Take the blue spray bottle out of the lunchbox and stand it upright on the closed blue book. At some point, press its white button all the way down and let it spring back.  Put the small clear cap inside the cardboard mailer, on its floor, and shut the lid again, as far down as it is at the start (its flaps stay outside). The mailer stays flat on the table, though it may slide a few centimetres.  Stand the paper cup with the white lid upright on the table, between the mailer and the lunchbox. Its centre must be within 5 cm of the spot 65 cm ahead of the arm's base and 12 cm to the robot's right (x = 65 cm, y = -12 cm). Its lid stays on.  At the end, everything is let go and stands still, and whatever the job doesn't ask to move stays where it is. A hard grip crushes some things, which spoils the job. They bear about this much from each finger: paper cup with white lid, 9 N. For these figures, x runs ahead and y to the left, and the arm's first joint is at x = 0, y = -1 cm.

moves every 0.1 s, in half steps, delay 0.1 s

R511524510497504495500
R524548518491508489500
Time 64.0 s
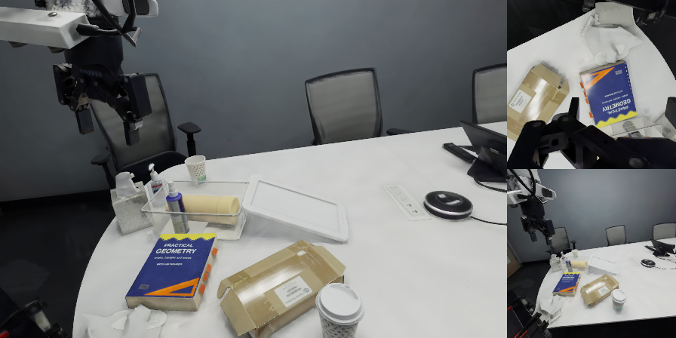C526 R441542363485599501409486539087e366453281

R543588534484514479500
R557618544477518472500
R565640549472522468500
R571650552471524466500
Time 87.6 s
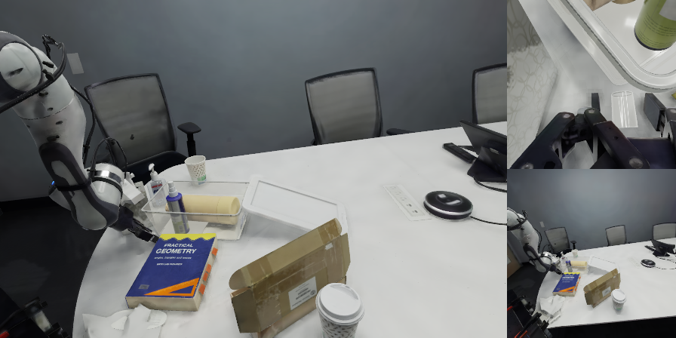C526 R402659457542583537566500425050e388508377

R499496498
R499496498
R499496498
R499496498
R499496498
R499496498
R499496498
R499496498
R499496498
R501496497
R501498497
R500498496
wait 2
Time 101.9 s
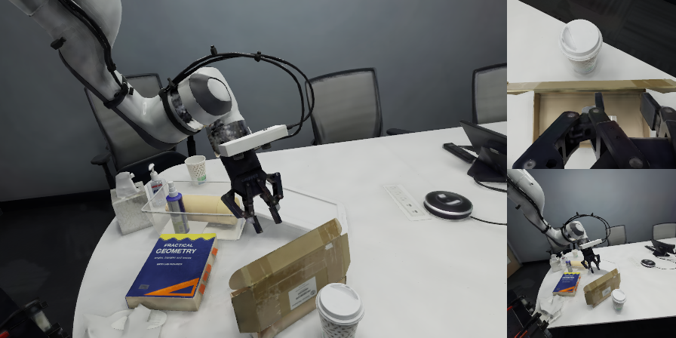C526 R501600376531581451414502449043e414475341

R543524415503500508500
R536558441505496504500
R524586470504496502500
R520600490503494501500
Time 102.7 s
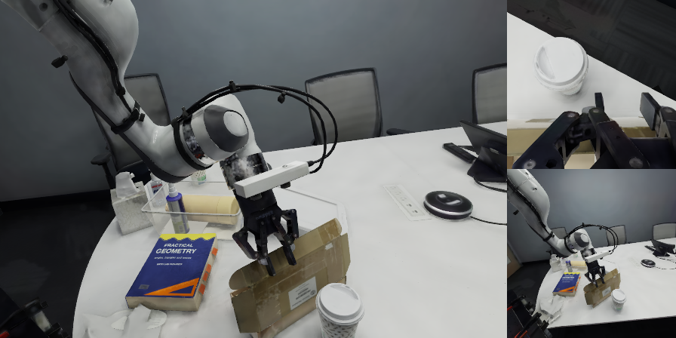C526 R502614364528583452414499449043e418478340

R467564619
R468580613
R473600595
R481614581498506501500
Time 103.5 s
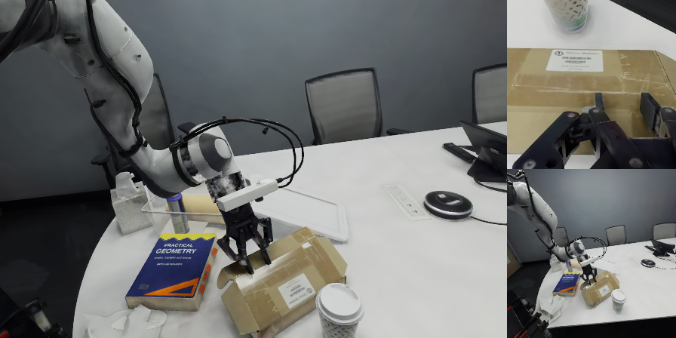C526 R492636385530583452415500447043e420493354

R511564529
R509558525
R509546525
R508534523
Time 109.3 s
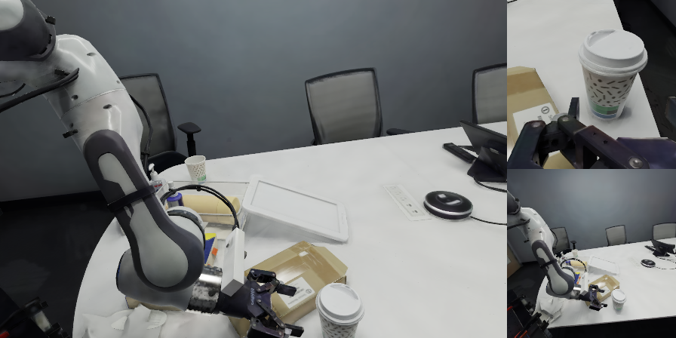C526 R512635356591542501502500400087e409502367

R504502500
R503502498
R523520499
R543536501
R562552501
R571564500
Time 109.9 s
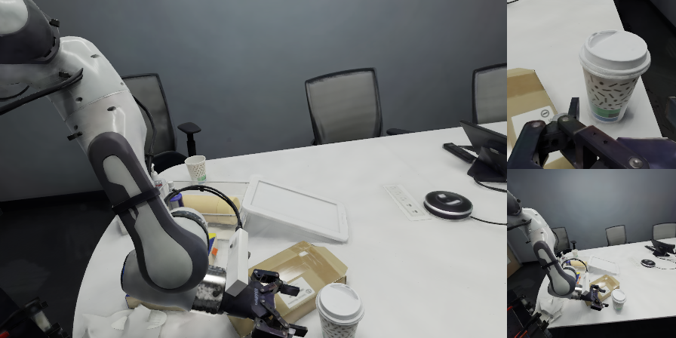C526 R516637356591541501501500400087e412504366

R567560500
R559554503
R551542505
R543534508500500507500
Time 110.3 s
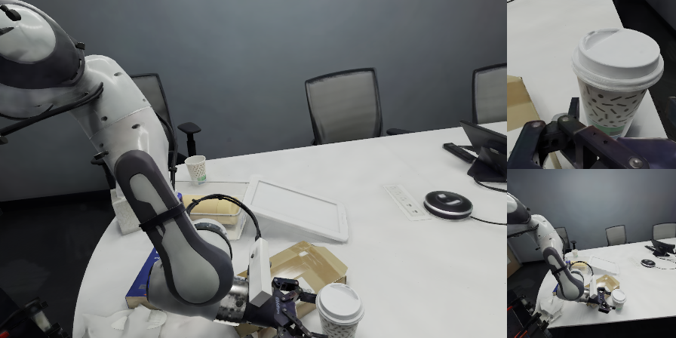C526 R526642355592539501501500400087e418511364

R536526508500500507500
R531524508500500507500
R528522506500498507500
R525522505500498507500
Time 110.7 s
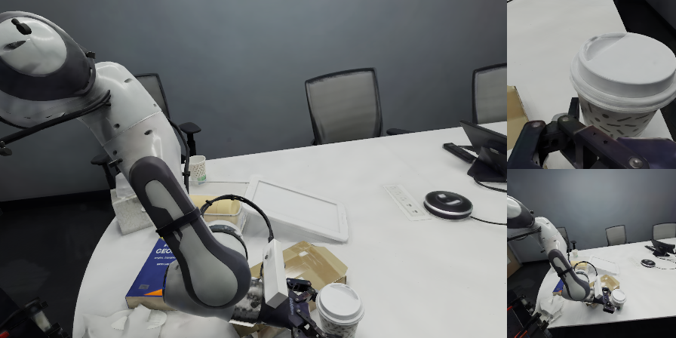C526 R532643356592539501500501400087e421515363

R514522503500498507500
R507520503498500508500
R498520504498500508500
R494518506499500506500
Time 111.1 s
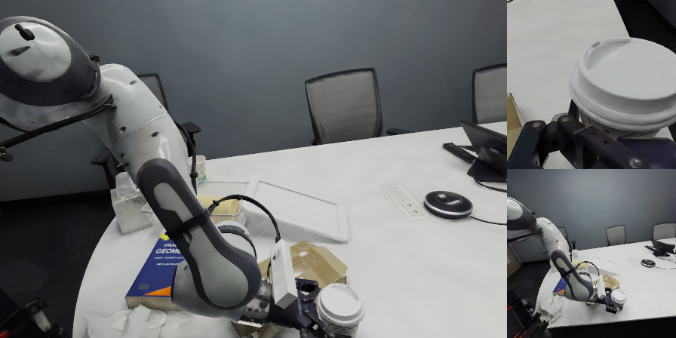C526 R535644356592540501501501400087e423516362

R493518504499500506500
R492518503499500506500
R494514502
R497508502
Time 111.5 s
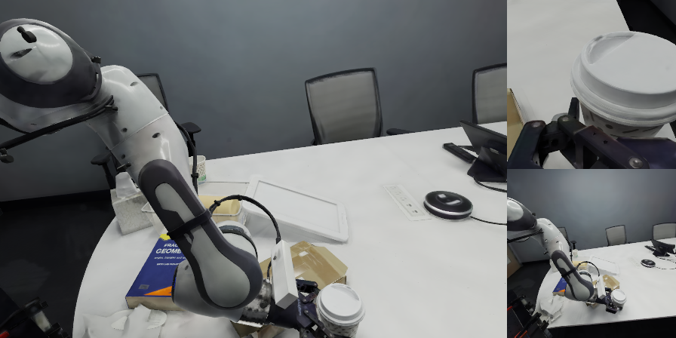C526 R534646356591542501501500400087e423516362

hold
hold
hold
hold
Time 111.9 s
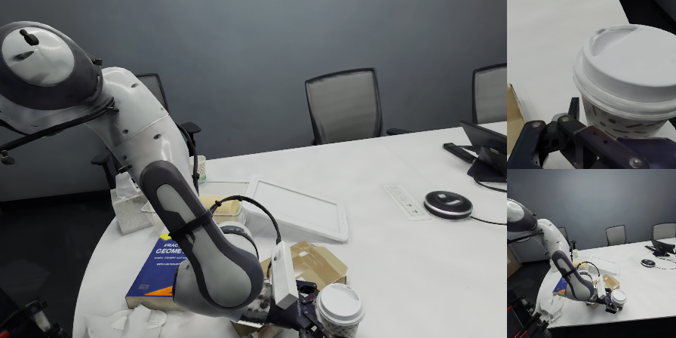C526 R534646357591542501501500400087e423517362

hold
R499498498500500500493
R499498498500500500493
R499498498500500500495
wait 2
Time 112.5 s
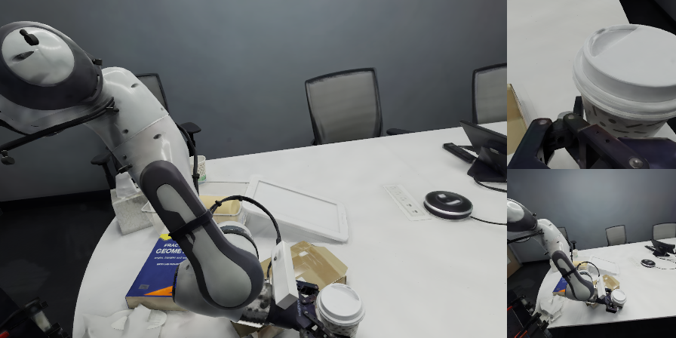C526 R534646357591542501501500400080e422516362

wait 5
R499478498
R499458498
R497436499
R494418502
R479392518503496501500
R464374533502492503500
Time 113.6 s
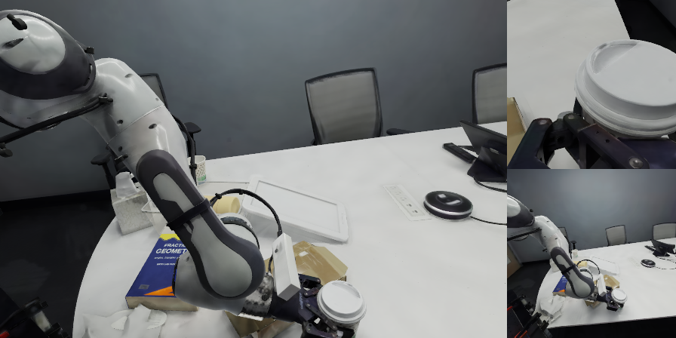C526 R535638357591541501502499400080e419511363

R441360557502486503500
R423352576502482503500
R404362595501478502500
R393376607499476503500
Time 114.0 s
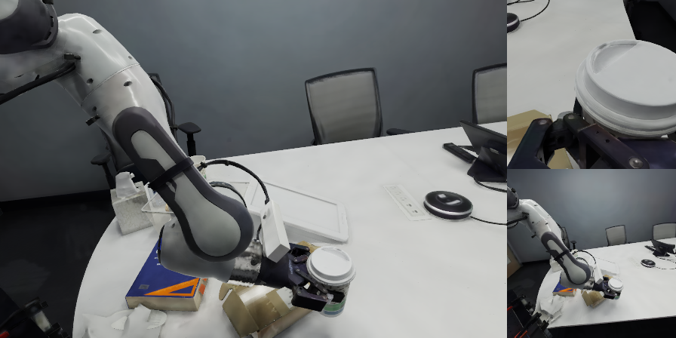C526 R528620368591542509509501400080e412496362

R383408618498476501500
R381434621498476501500
R382464623497476499500
R386484625499478498500
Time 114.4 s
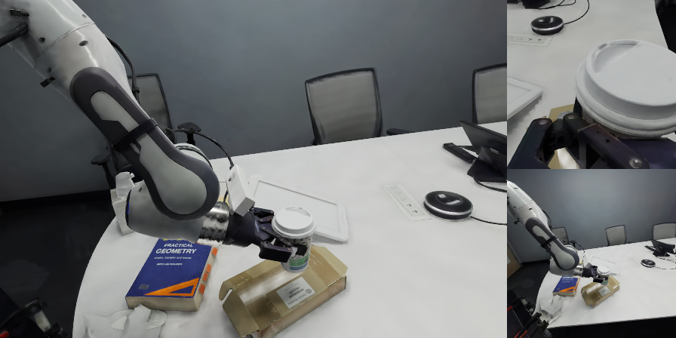C526 R511610388588543521523501403080e401485360

R392510624500478496500
R402528622500478496500
R414552610500480493500
R427574601500480493500
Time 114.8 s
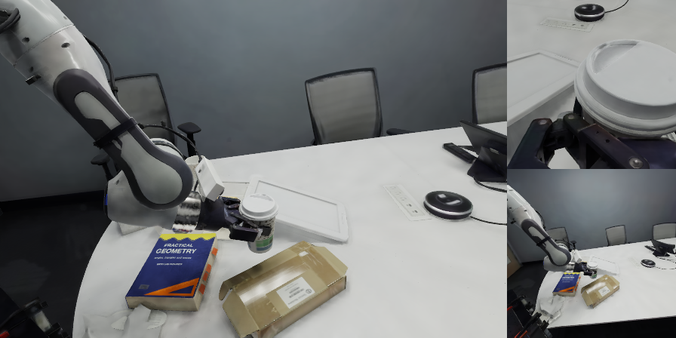C526 R493615407583545532535502406080e395485363

R448584586499484491500
R465588575500486493500
R483570558500490493500
R492554548503494493500
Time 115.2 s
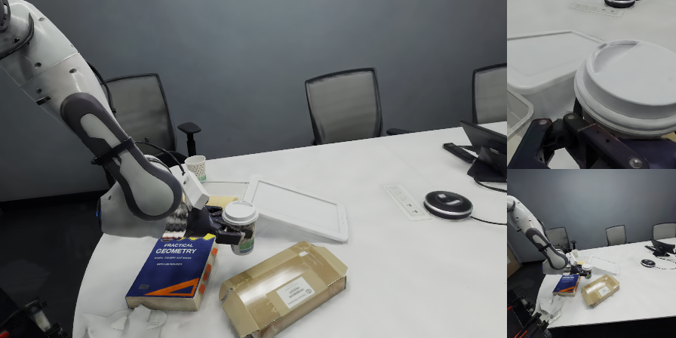C526 R483628418580545539544500410080e393492368

R504528533504498495500
R510510522506500494500
R512498516507502496500
R511494514507502496500
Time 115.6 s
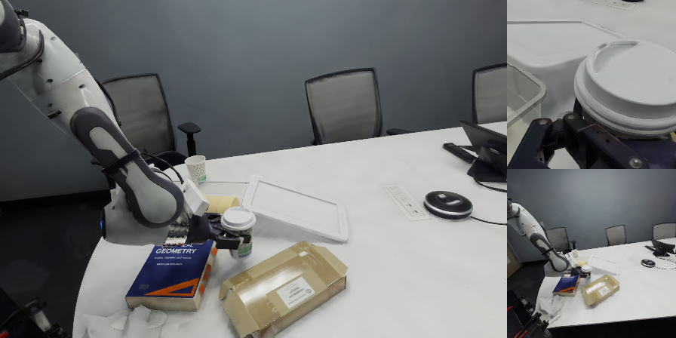C526 R483632421580545541546498411080e393497371

R510494512507502496500
R509494511507504496500
R509498506505504497500
R507500503
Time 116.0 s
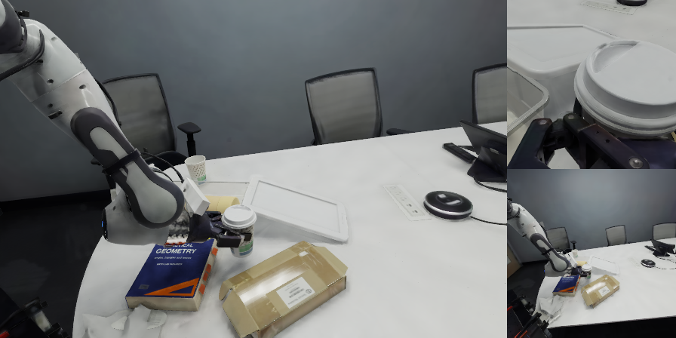C526 R483631422581543541545500411080e393497371

R506502501
hold
hold
hold
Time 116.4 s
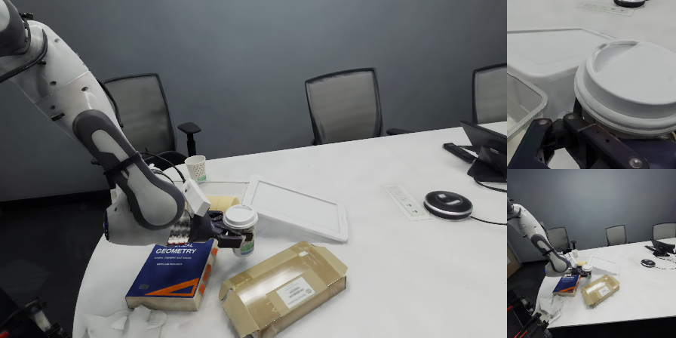C526 R484632422581542541544501410080e394498371

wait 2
R501526502
R504554502
R504568502
R504572500
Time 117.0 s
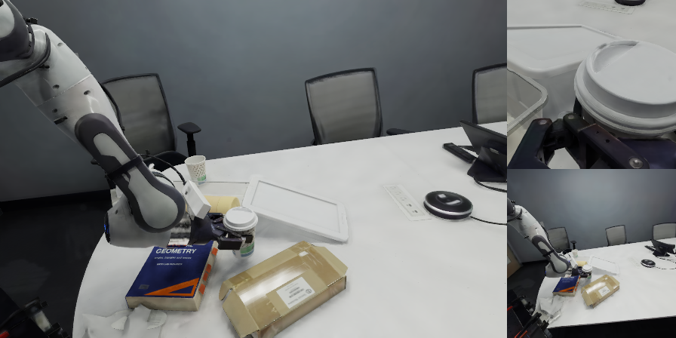C526 R484636422581542540545500410080e395501372

R500562500
R497552499
R497532502503500501507
R499516503503500501507
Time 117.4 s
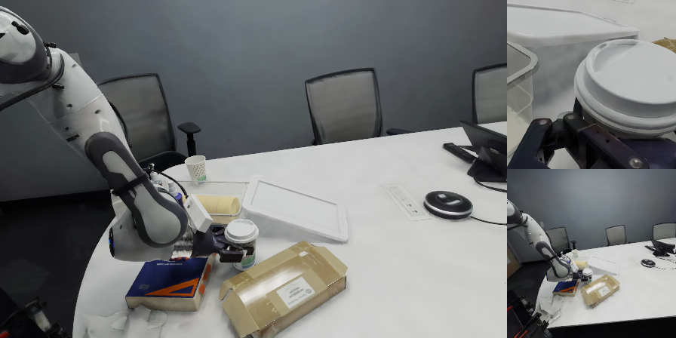C526 R483644422581542540545499411082e396507374

R501506502504500502505
hold
hold
hold
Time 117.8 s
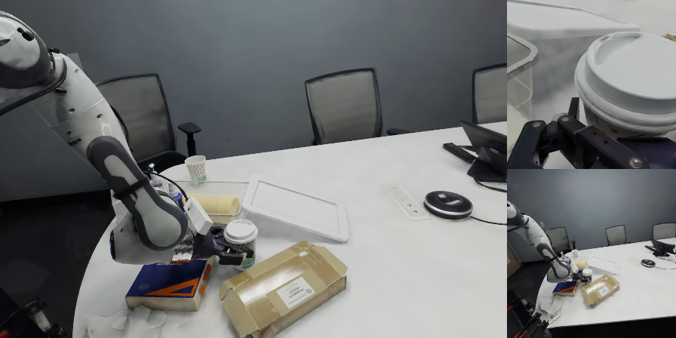C526 R483645422581542540545499411087e396508375

hold
hold
hold
hold
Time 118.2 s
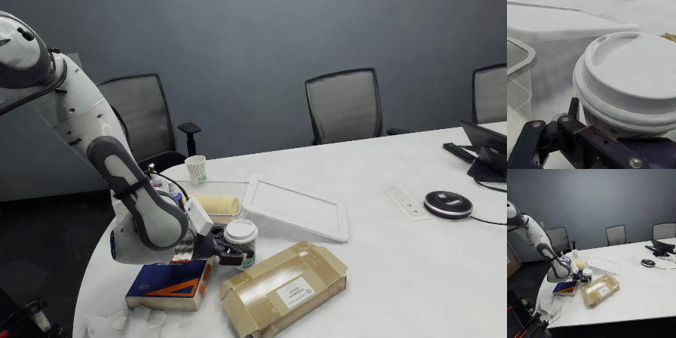C526 R484645422581542540544500410087e396508375

hold
hold
hold
hold
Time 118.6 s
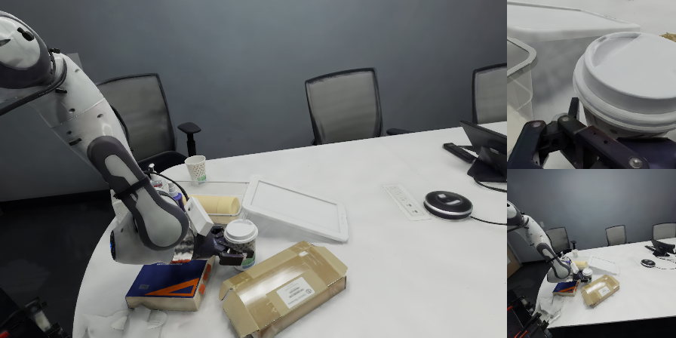C526 R483645422581542541545501411087e396508375

hold
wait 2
R492500491
R483500485
R472498478
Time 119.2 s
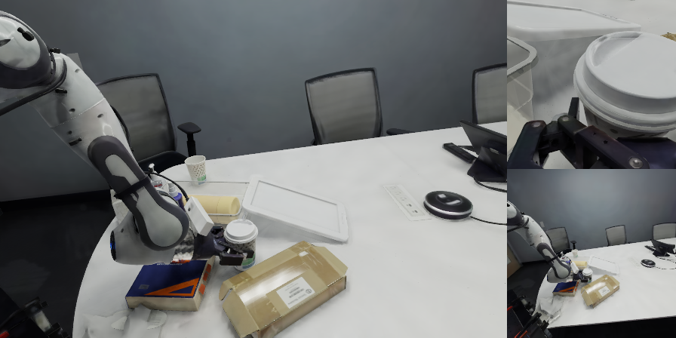C526 R483646421581542541545501411087e396508375

R462494477
R446482475
R435468473
R426438469
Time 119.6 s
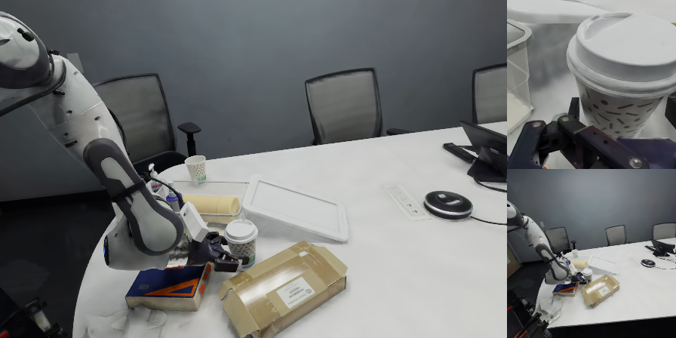C526 R478648418580544541545500411087e394506375

R421412465
R418398483497506507470
R416392499495512518470
R414396533489518535474
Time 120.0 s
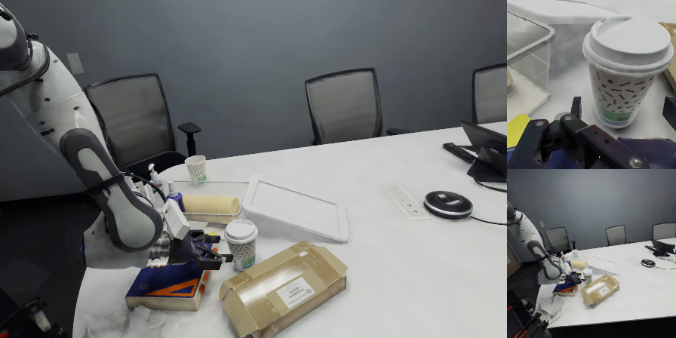C526 R467640417579546541545502411074e390497372

R411400562485522550484
R411404583481524560494
R418414591482522561500
R441436575488514548500
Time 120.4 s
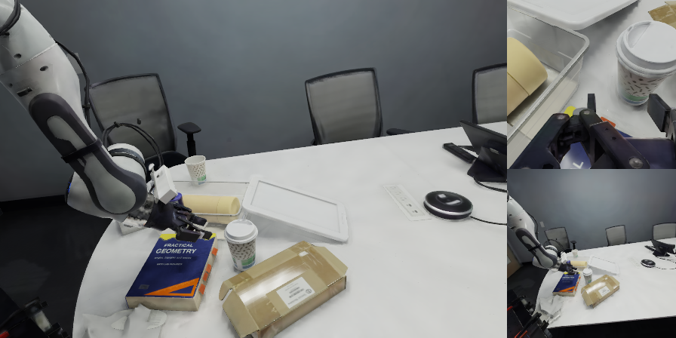C526 R454627427567569526532505405058e388484365

R451454565491510541500
R459470547491508534500
R453470553489510538500
R453470553491508534500
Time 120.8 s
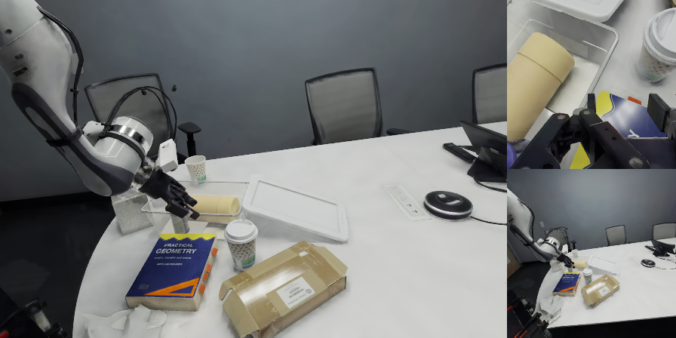C526 R447621436554582518523506403058e390479360

R445458566491510541500
R457460551491506534500
R446450563488510544500
R435446573485514550500
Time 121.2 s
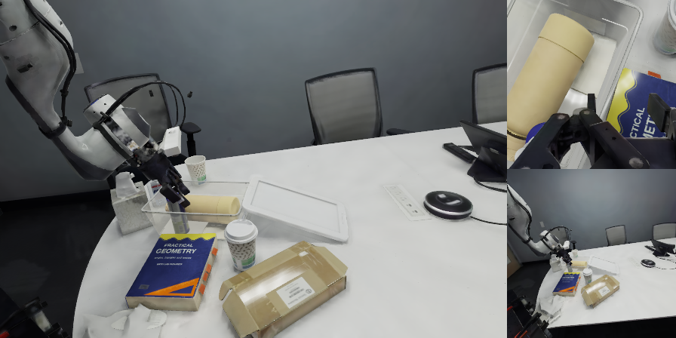C526 R440616445538591513516507402058e396478357

R423442587483516558500
R425446586485514555500
R430460583488510552500
R443484567489508543500
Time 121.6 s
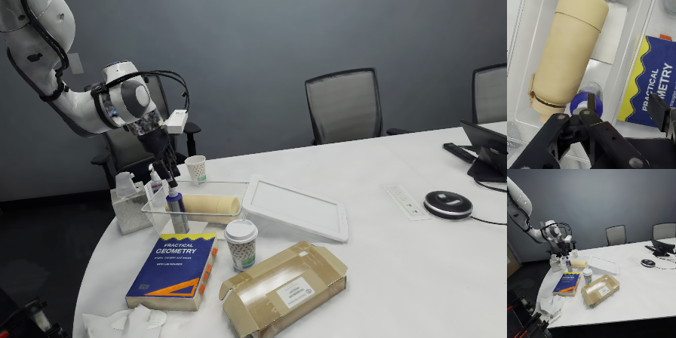C526 R431605456516599504505503400058e401479355

R453500553492504536500
R467512538495502525500
R475516523497500518500
R479514516497498514500
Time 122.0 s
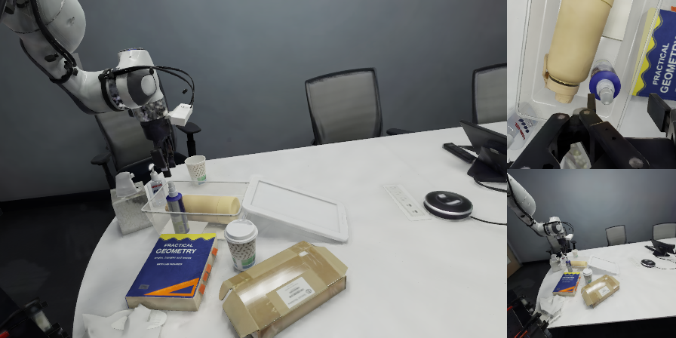C526 R428604462505600501501501400058e403482357

R479510508498496511500
R479506508498496511500
R478506507498496511500
R483504506498498508500
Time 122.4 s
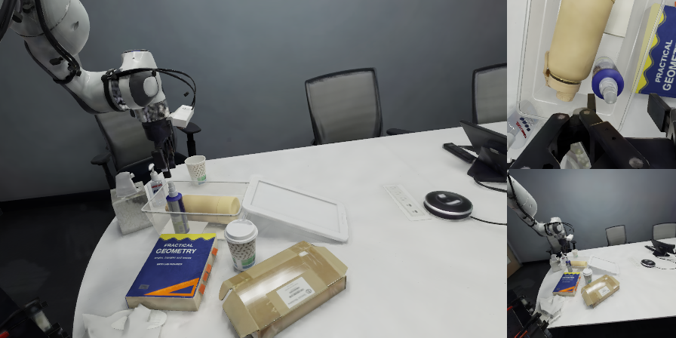C526 R426604462502600500502500400058e404484358

R490504504
R497504502
hold
hold
